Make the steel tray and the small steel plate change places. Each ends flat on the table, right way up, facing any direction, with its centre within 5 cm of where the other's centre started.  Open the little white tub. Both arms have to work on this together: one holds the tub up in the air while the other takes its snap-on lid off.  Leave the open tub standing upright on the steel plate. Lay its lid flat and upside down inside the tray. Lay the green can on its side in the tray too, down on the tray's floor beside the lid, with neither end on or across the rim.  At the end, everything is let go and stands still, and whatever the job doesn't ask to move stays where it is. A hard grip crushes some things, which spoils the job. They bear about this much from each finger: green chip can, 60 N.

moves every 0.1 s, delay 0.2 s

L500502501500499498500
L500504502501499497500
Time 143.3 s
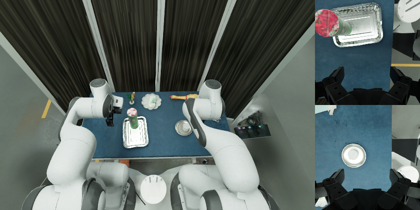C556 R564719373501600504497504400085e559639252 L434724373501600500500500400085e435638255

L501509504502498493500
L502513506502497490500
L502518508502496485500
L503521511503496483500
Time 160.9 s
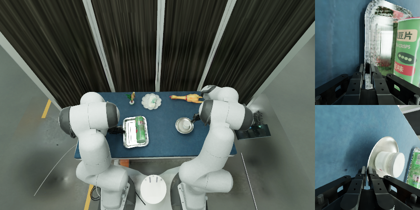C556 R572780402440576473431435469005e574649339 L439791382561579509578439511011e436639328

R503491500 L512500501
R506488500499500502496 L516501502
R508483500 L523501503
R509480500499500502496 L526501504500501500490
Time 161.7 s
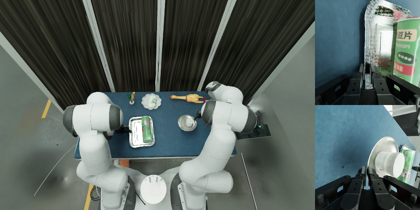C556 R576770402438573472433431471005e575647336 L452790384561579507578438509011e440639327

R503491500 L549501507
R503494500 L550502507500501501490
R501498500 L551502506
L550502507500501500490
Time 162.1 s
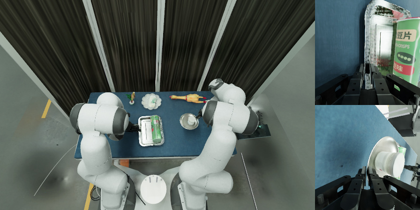C556 R578765402437572471434430472005e576646335 L471790386562579506578438508011e446640327

L550502507
L550503507500501500490
L551502507
L552502506499501501490
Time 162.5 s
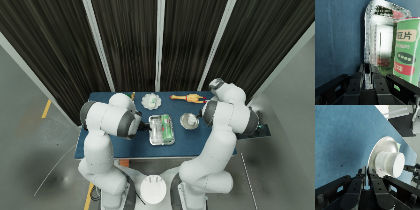C556 R578764402437572471434430472005e576646334 L492790389562578505578438506011e453642328

L549502506
L548502506500501500490
L542502506
L538502505500501500490
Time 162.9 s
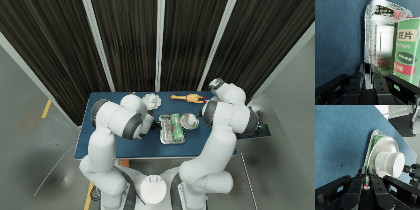C556 R578764402437572471434430472005e576646334 L512790391561579503579439504011e461645329

L532502504
L529502503
L523502503
L520502503
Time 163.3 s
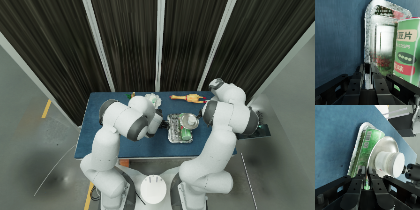C556 R578764402437572471434430472005e576646334 L527790393561579502579439503011e466648331

L514502502
L510502501499501500490
L505501500
L502501500
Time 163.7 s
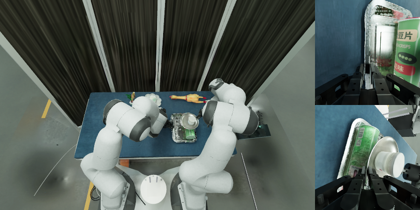C556 R578764402437572471434430472005e576646334 L533790394561579502579439502011e469650331

hold
hold
hold
hold
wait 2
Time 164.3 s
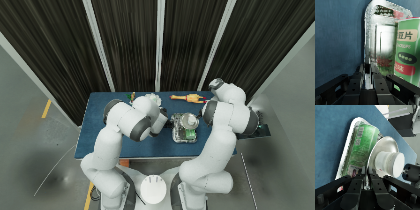C556 R578764402437572471434430472005e576646334 L534790394561579501579439502011e469650332

L500501500500499500514
L500500500500499500508
L500500501501500500508
hold
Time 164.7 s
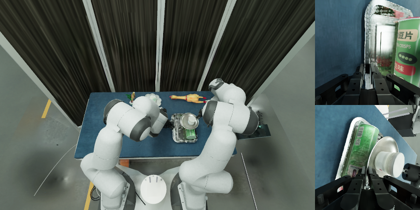C556 R578764402437572471434430472005e576646334 L534791394561579501579439503015e469650332

L494493500
L490487500
R496500500 L478482499504504499500
R493500500 L471482499508508498500
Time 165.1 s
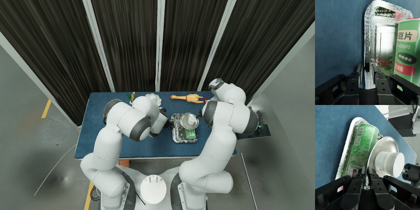C556 R578764402437572471434430472005e576646334 L533790394561579502579439502019e468649331

R484500499 L460486497511510497500
R478499498 L457488496511509496500
R468499497 L453490495511509496500
R463499497 L452491495510510497500
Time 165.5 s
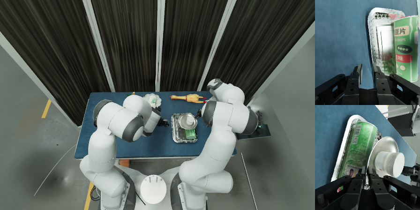C556 R574765402437572471434430472005e574646334 L520784394563577505577438486019e461644327

R455500496 L450493495510510497500
R451500496 L449495493510510497500
R447502496 L448496493511510496500
R445503496 L449495494511510496500
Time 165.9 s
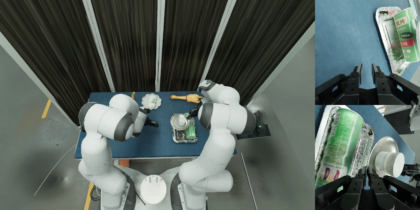C556 R558765400437572471434430472005e570643331 L500781392567574507572439466019e451639323

R445506496 L451495495511510497500
R446508496 L452496494511509497500
R448512496 L456496494510509497500
R448514496 L457495494510510496500
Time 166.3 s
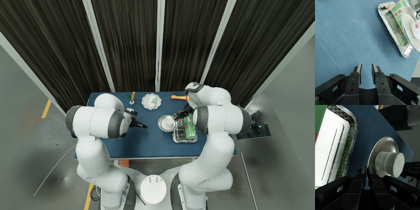C556 R535767398437572471434430472005e563641328 L479780389570571510564444447019e442637321

R448517497 L460495495510510497500
R447518498 L462496495511510497500
R448519498 L465498495511510497500
R448519498 L467498496510510497500
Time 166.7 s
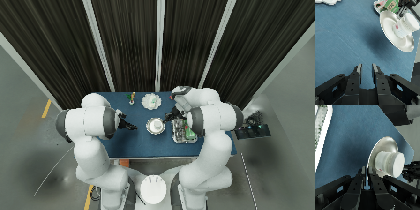C556 R513773395437572471434430472005e557642330 L461778386574566510553451431019e436636321

R451518499 L471498498510510497500
R453517499 L476497498511510497500
R460516499 L482498498511510497540
R466516499 L485499498510510497540
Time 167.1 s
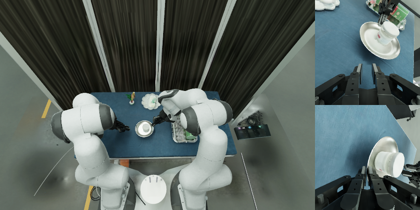C556 R492781393437572471434430472005e551646335 L448778385577562510541462417019e431637323

R475515500 L491499499510510497540
R480513501 L494499500510510497537
R487510501 L497500499511509497527
R492508501 L499499499511509497518
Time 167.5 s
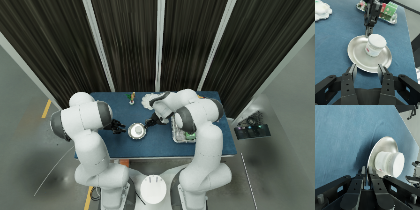C556 R479787392437572471434431472005e546650340 L443777384581558508527474407045e429639327

R497506501 L500500499511509497509
R499505501 L500500500510510497500
R499503501 L500500501510510497500
R499502501 L500499501511510497500
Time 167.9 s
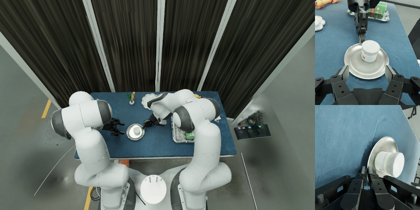C556 R477791392437572471434431472005e544653343 L442777383584555506514489402068e428641329

L500499500506506498500
hold
hold
hold
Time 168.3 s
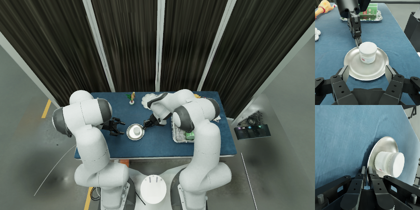C556 R477791392437572471434430472005e544653343 L442777384585552503503500400068e427642332

hold
R500500500500500500514 L505502500
R500500500500500500510 L510505500
R500500500500500500509 L520512499
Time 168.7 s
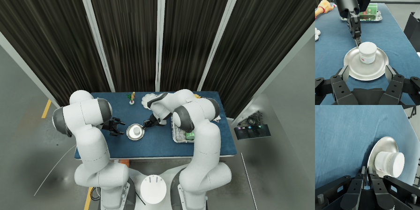C556 R476791392437572471434430472005e544654343 L442777384586552502503500400068e427642333

L526517499
R504495501 L529520499
R507490503 L528519500
R512483504504499502500 L527517501
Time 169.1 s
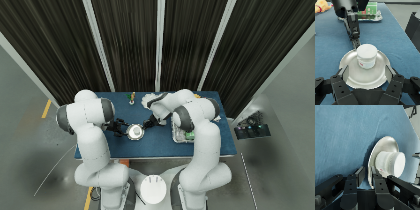C556 R477792392437572471434430472015e545653343 L451782383586551502503499400068e429644335

R514479504507498504500 L527517500
R511477502511497508500 L521514500
R507479501514496510500 L516512500
R505482501515497510500 L508506501501499500460
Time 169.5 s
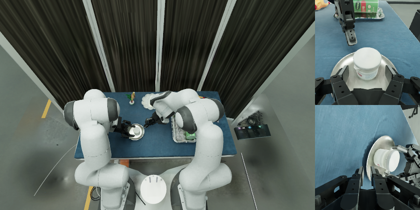C556 R481785395434571475438430465015e547650340 L462788383586551502502499400068e433647340

R505482501515497510500 L505504501501499500460
R504480500515496510540 L501502500501500500460
R503480498515496511540 L500501500500500501460
R502481494515496511540 L500501500500500501460
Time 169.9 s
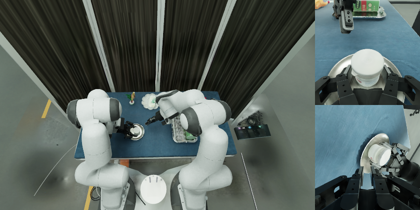C556 R483778396425565486451431447016e551645334 L465791384586551503503500400051e435648341

R499481491515496511540 L500501500500500501460
R499482490515496510538 L500501500500500500460
R499481490515497510529
R499481490515497510521 L500496500
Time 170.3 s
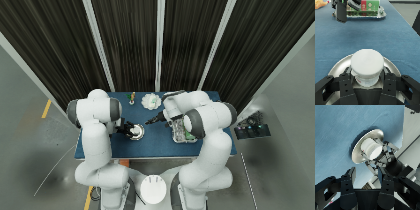C556 R484770394416554493465438430047e554642330 L465791384586551503503500400047e435648341

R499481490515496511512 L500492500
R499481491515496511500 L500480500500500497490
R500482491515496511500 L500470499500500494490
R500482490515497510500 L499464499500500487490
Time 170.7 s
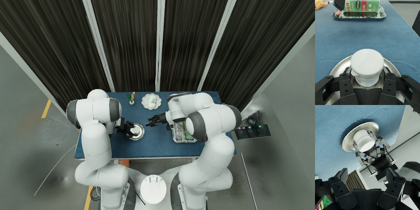C556 R483763390409542499478450416073e556639325 L466789384586551503503500400047e434647340

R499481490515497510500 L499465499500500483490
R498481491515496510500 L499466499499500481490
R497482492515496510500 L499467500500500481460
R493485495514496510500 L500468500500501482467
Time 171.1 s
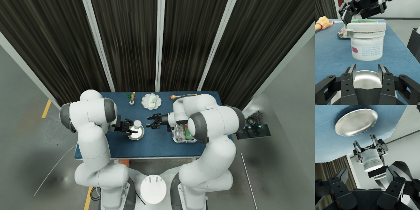C556 R483756387404528501490467406073e557638323 L466775384594534503504500400038e430645337

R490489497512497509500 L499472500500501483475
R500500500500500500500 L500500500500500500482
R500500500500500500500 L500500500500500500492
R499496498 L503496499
